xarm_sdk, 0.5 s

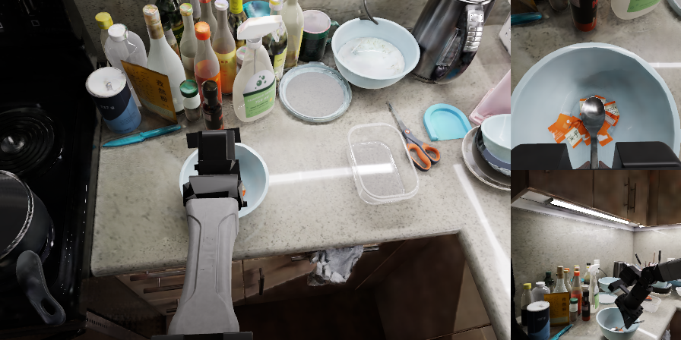R 447 123 71, 51 14 -85, 35 -94 5, 9. Camera 151 1 778, 48 10 -87, 24 -97 1
arm.set_servo_cartesian([447.1, 122.8, 71.1, 176.8, -31.5, 21.9])
arm.set_gripper_position(100)

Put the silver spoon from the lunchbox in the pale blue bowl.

arm.set_servo_cartesian([447.2, 123.1, 70.9, 176.8, -31.5, 22.1])
arm.set_gripper_position(353)
